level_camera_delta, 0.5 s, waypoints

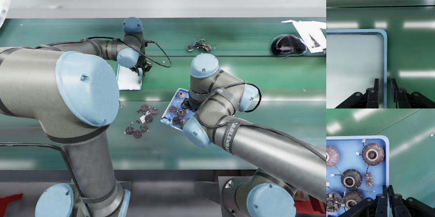R 154 657 264, 14 99 -8, 87 -16 -46, 6. L -124 737 545, 0 100 0, 100 0 0, 26. Camera 759, 0 91 40, 100 0 0

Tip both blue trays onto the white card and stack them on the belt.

R419509438483500468494 L463408485502499495499
